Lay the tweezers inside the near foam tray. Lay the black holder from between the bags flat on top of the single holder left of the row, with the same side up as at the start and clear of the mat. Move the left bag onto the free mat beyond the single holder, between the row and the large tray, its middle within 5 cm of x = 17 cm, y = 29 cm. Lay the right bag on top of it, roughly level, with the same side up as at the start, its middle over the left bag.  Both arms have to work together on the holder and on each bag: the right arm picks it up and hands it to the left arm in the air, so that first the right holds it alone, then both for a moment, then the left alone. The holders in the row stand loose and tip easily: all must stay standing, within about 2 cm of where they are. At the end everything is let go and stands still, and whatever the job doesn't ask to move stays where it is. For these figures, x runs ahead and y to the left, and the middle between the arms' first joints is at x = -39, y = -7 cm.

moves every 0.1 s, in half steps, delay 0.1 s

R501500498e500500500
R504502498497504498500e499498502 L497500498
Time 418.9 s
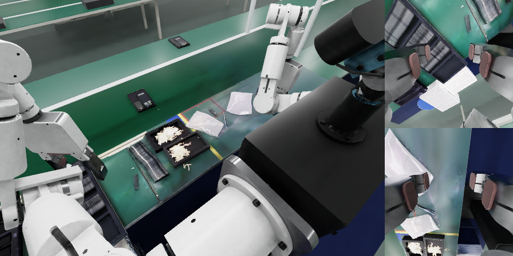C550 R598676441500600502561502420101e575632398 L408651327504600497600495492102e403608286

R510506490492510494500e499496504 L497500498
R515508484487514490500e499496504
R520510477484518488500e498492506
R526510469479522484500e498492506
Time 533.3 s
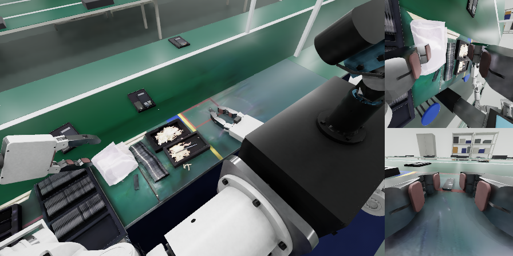C550 R533700452430512570571500571055e667661323 L394667362550567555545425549101e397622251

R501502498
R503498500
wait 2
R500502500500500500493
R500502500498500499492
R500500500498500499490
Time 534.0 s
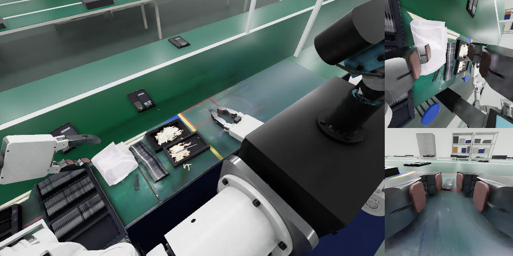C550 R533700453430512570571500570044e667661323 L394667362550567555545425549101e397622251

R498500499500498500491
R500502500500500500490
R500502500500500500492
R500502500500500500505
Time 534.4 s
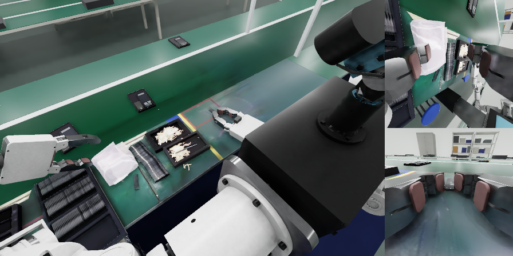C550 R533700452430512570571500571024e668661324 L394667362550567555545425549101e397622251

hold
R500474500
R500448500
R500438500
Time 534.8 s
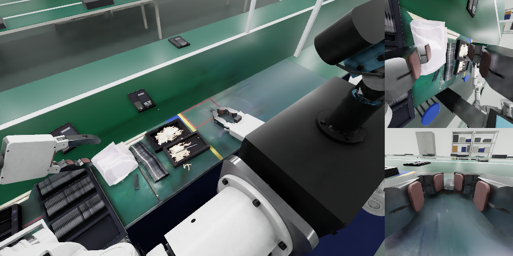C550 R533697453430513570571499570023e669661324 L394667362550567555545425549101e397622251

R498440499
R498466499
R500488500
R500500500
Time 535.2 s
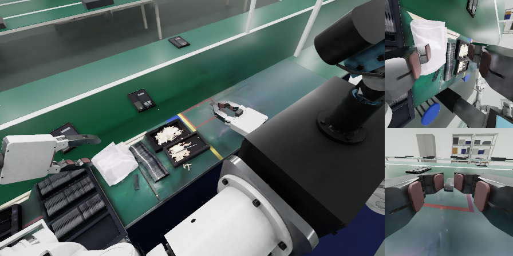C550 R533687453430512570571499570023e674660326 L394667362550567555545425549101e397622251

hold
hold
R502496484502484504500 L528494503510512503460
R504490468505466506500 L556486505524522505460
R510490450508448506500 L585480506537532508492
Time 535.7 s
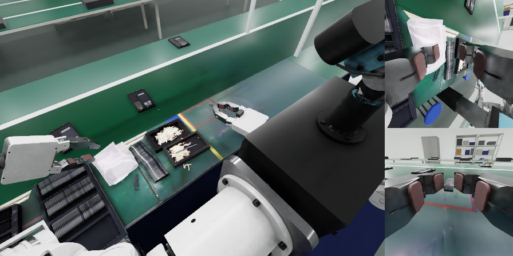C550 R533686450424510564565501576023e682659335 L398666361552565556549424542060e398624250

R510486437508438506500 L606480509544542511490
R513484430507434498500 L617478510546544512500
R512482421503434492500e570412683 L619478512546544512500
R508480419504434491500e529424654 L626488522546540512500
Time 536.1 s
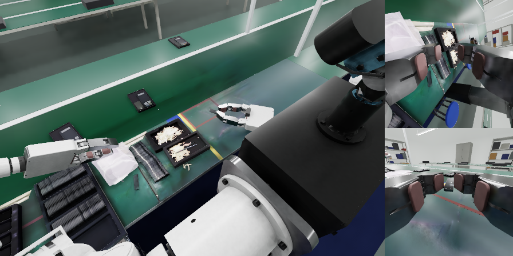C550 R534682435403506524525501597023e707647375 L420661364565551557563422498051e405635250

R504472421506434492500 L629496534543536512500
R501462416502434494500 L632504541539530514500
R497454420504436495500 L631510546536526515500e567562538
R494458445507448498500 L633512550536524515500e572558541
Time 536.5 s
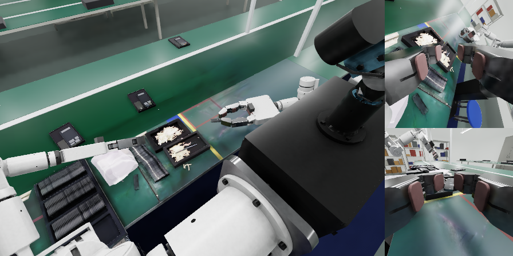C550 R535673413406510468468501595023e704635407 L451661373575540553565440454050e417647257

R492464454505458496500 L633514552536524515500
R494480475502478497500 L633516550536524515500
R494492501e489508502 L631514548535524514500
Re499510492 L628514549535522514500
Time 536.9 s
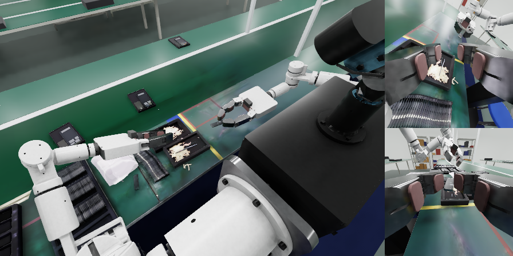C550 R534669407414513451451499587023e695634419 L479664383579535550560464429050e431656266

L633514550535522514500
L627516548535522514500
L627512548535524514500
L595508536524518511500
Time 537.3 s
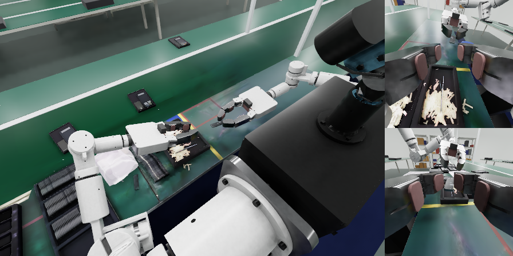C550 R534669407414513451451499587023e695635418 L506668394584531545550492413050e442661274

L566504525517512508500
L536502512508506503500e524504515
L509500502
hold
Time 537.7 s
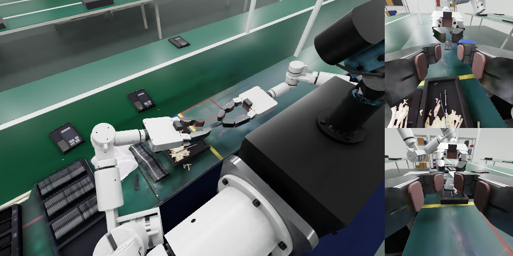C550 R534669407414513451451499587023e695635418 L515669397585531543545500411050e447661279

hold
hold
L520508513
L539516524501498498500
L543514522
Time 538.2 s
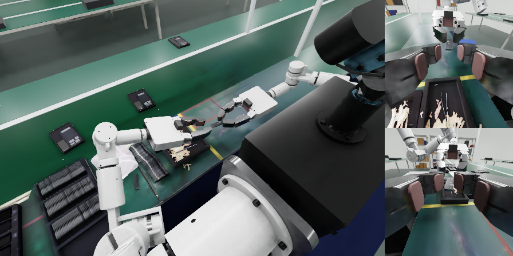C550 R534669407414513451451499587023e695635418 L518670400585531543546500411050e449661280

L543510520
L540504520e502498507
L538500519e496496505
L521500508499500502484
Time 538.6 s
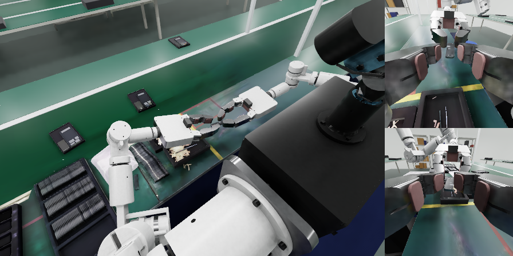C550 R534669407414513451451499587023e695635418 L527671404585530543546500411050e453662281

L507500500500500500484
L503500500502500501487
L500502500500500500488e481496496
Le476494495
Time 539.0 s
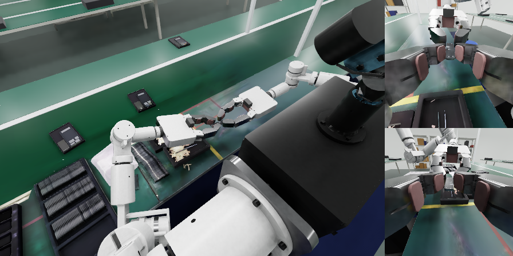C550 R533668406414512451451499587023e695635418 L529670404585530543545500411016e452662281

hold
hold
hold
hold
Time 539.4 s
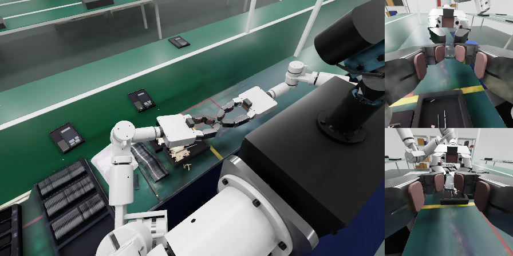C550 R533669407414512451451499587023e695636418 L528671404585530544546500411020e451661281

hold
hold
hold
hold
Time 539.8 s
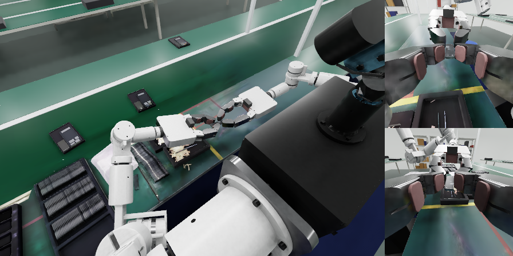C550 R533669407413512451451499587023e695636418 L528671404585530544546500411020e450661281

hold
R500500500499500502517
R500502500500500500517
R502502501500502500512
R501500498502500501513
R520498510
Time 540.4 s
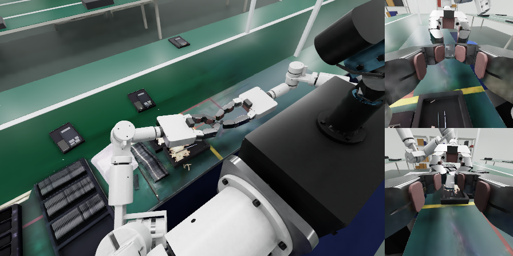C550 R534670406413512452451500587043e696635418 L528671404585530544546500411020e450661281

R539494522500500500506
R556492535500502500540
R566492539500502500540
R560494537500502500529
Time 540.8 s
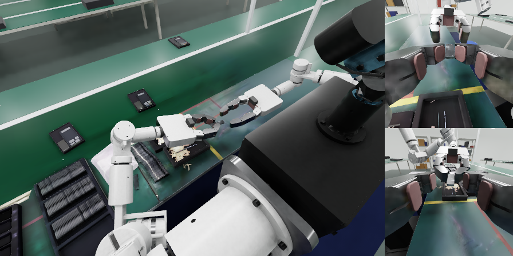C550 R545667412413512451451500587087e699632417 L528671404585530544546500411020e450661281

R548496529500500500516
R526498515500500500506
R505500506
hold
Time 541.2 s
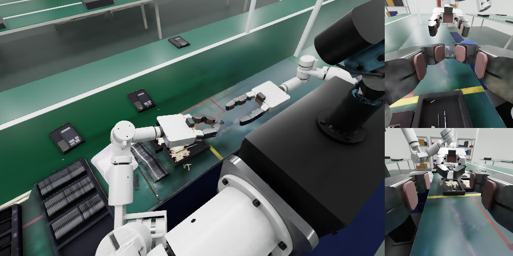C550 R551667416413512451451500587101e702630416 L528671404585530544546500411020e450661280

hold
L475500484
L450502467
L413506450502496501500
L391508436
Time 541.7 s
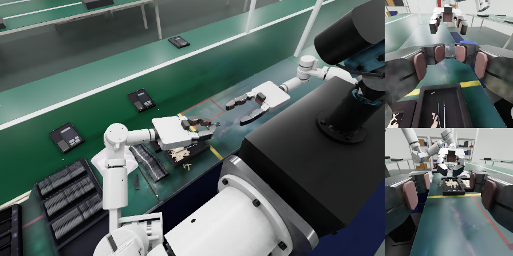C550 R551667416413512451451500587101e702630416 L521671400585530544546500411020e446661277

L383508430499496502500
L377512428
L377510428500494500500
L376510429500494500500
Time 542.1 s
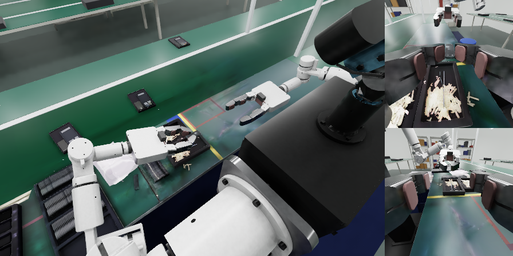C550 R551667416413512452451500587101e702630416 L493672383583530547549501413020e434660262

L378514426499492502500
L381514428499488502500
L381520426500482500500
L381524426500476500500e506506415
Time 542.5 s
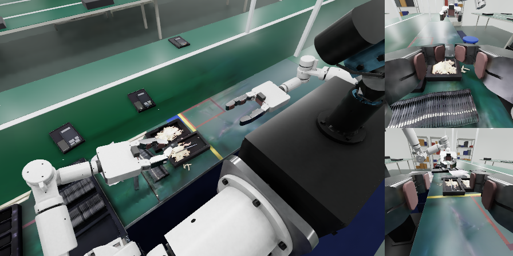C550 R551667416413512452451500587101e702630416 L470674370580530552555501416020e429659248

L385532424497470500500e530514407
L384534425500464500500
L400540427500462500500
L415544434498458499500
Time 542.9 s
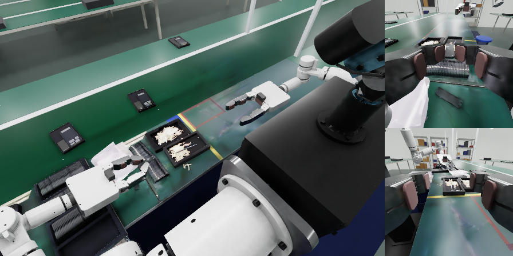C550 R551667416413512452451500587101e702630416 L443682352563530572575500434020e438662226

L444544451498460499500
L470544463498462499500
L487524480500478500500e577518480
L502508491e525508504
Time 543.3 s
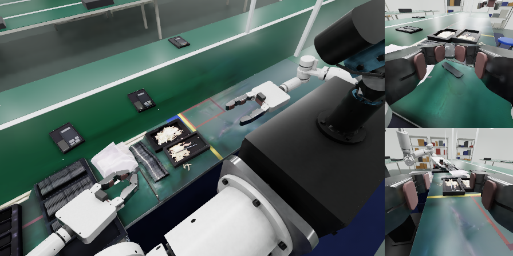C550 R551667416413512452451500587101e702630416 L435689345544530584588500453020e454665214

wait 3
L500502500
L498502499
L498504499
L497504498
L498504496
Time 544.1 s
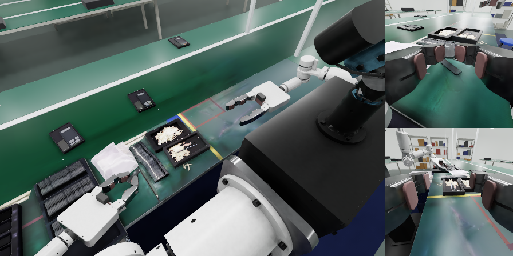C550 R551667416413512452451500587101e702630416 L435690344543530585589499455020e458667214

L500504497
hold
L498504499
L498506496e503504512
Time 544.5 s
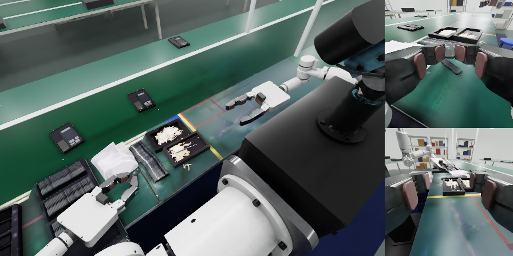C550 R551667416413512452451500587101e702630416 L434691344543530585589500455020e458667214

L498504496e504506515
L497502500
L498504499
L500504497
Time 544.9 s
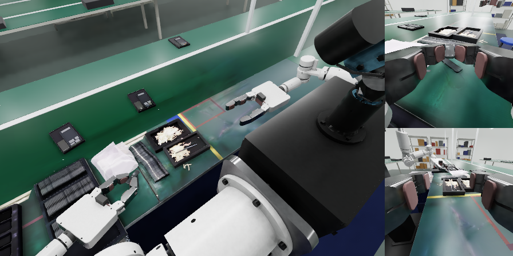C550 R551667416413512452451500587101e702630416 L434691343543530585589500455020e458667215

L498504499
L498504499
L500504497
L500506497
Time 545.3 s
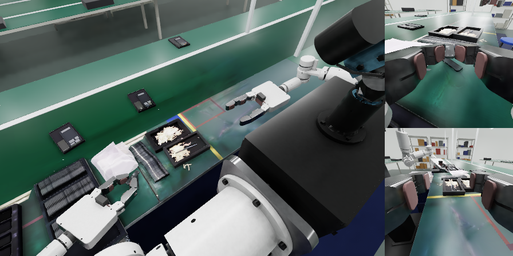C550 R551667416413512452451500587101e702630416 L433692343543530585589500455020e458667215

L498506499e503504512
L498506499e502504514
hold
L500502500
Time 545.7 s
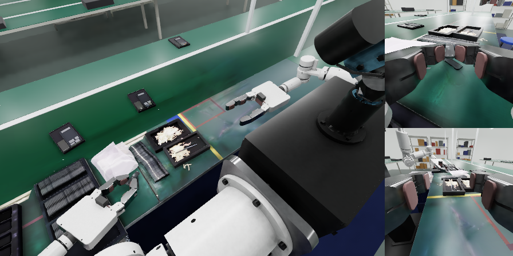C550 R551667416413512452451500587101e702630416 L433693342543530585589500455020e459668216

L500504500
L500506500
L500506500
L500504500
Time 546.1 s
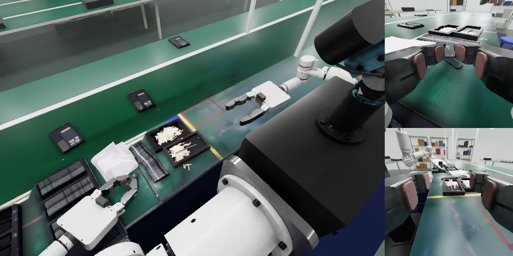C550 R551667416413512452451500587101e702630416 L433694342543530585589500455020e459668217

L498504499
L500506500e504504515
Le505506516
L499502502
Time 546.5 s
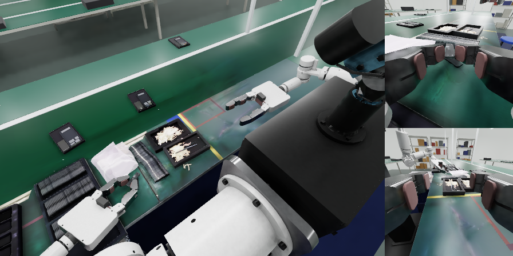C550 R551667416413512452451500587101e702630416 L433695342543530585589500455020e459668218

hold
L498504499
hold
L500504500
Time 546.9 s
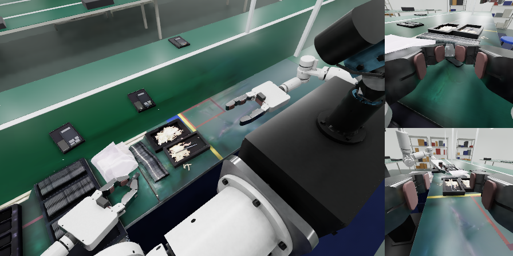C550 R551667416413512452451500587101e702630416 L433696342543530585589500455020e460668219

L500504500
L500504500
Le504504515
L500504500e504504515
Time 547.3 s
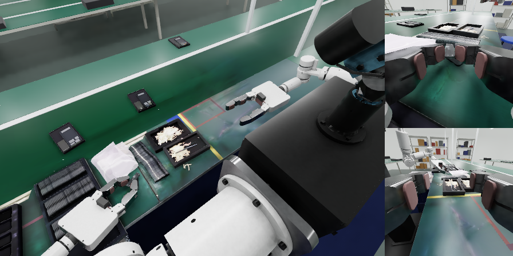C550 R551667416413512452451500587101e702630416 L433696342543530585589500455020e460669219

L499504502
L500504500
hold
L500504500
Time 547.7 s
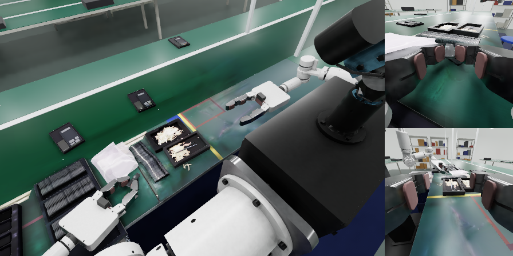C550 R551667416413512452451500587101e702630416 L433697342543530585589500455020e461669221

L500506500
L500506500
hold
Le502504514
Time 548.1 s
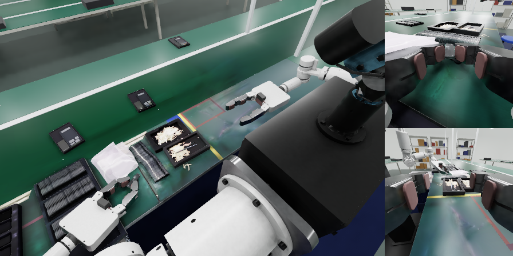C550 R551667416413512452451500587101e702630416 L433698342543530585589500455020e461669221

L500504500e504504515
L499504502
hold
L501504498
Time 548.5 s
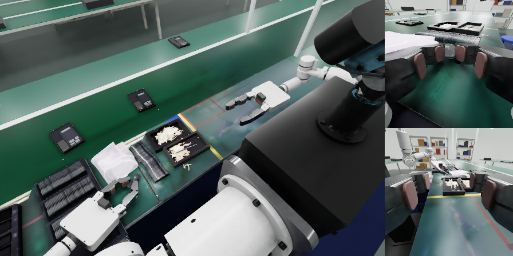C550 R551667416413512452451500587101e702630416 L433699342543530585589500455020e461670222

L500506500
L500506500
L501504498
L501504498
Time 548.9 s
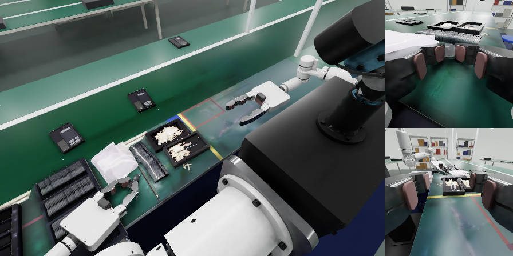C550 R551667416413512452451500587101e702630416 L433699342543530585589500455020e461670223

L501506498e502504517
L500500500
L500500500
hold
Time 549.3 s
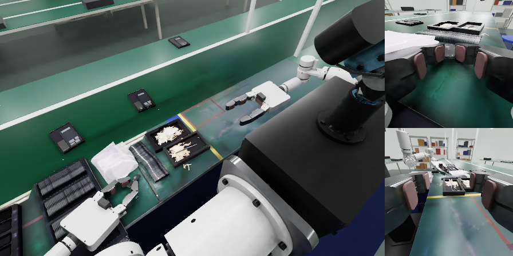C550 R551667416413512452451500587101e702630416 L433699342543530585589500455020e462670224

hold
L501500498
L501498498
L500498500500500500512
L500498500500500500512
L500500500500500500509
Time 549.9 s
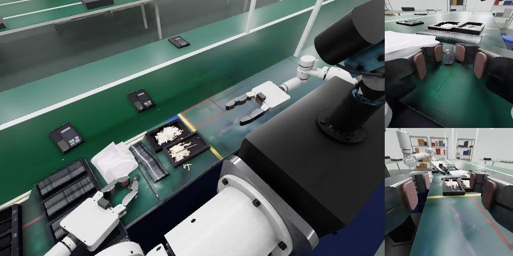C550 R551667416413512452451500587101e702630416 L433699343543530585589500455032e462670224

L500500500500500500505
L500470500
L500444500e496502515
L486426505500504500540e468496523
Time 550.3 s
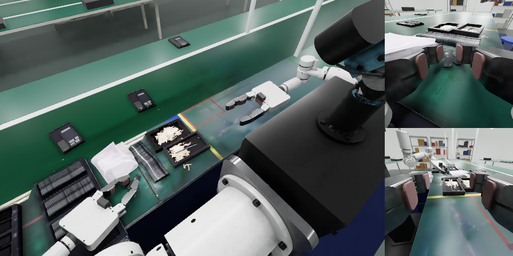C550 R551667416413512452451500587101e702630416 L434696342543530585589500455037e460670225

L471416508500508500540
L465414506500518503539
L462420501502524501525
L474454501500514500508
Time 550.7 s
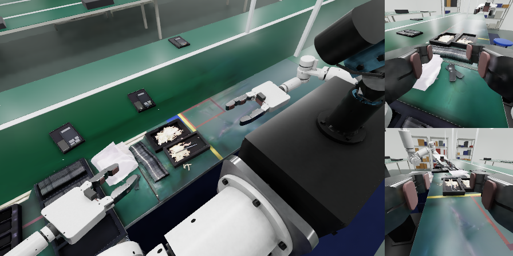C550 R551667416413512452451500587101e702630416 L429678343551530581584500447097e447667229

L489488502
hold
hold
hold
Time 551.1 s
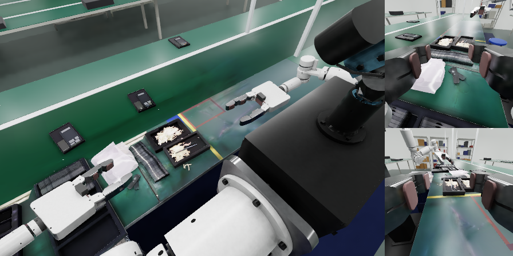C550 R551667416413512452451500587101e702630416 L426674343554530579582500443101e438663231

hold
hold
hold
hold
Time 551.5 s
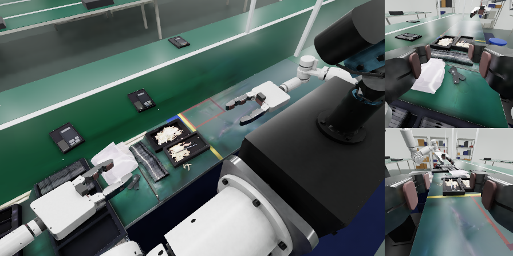C550 R551667416413512452451500587101e702630416 L426674343554530579582500443101e438663231

hold
hold
hold
hold
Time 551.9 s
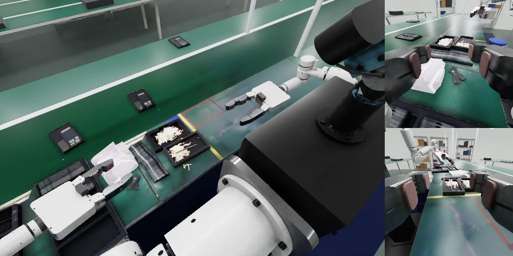C550 R551667416413512452451500587101e702630416 L426674343554530579582500443101e438663231

hold
hold
hold
